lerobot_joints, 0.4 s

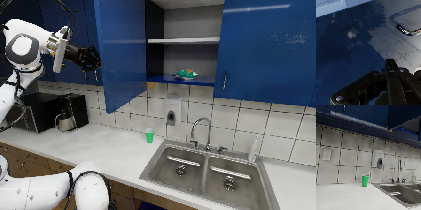R joints -37 -70 25 -108 -9 97 -42, 233 50 761, 57 -70 -42, -1 51 -86, 0. Camera -361 -432 824, 88 34 -32, 36 -93 0
{"j1.pos": -36.7, "j2.pos": -70.5, "j3.pos": 25.0, "j4.pos": -107.5, "j5.pos": -9.1, "j6.pos": 96.5, "j7.pos": -41.6, "grip.pos": 0}

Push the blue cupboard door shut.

{"j1.pos": -37.6, "j2.pos": -70.4, "j3.pos": 25.2, "j4.pos": -107.5, "j5.pos": -8.9, "j6.pos": 97.0, "j7.pos": -41.4, "grip.pos": 0}
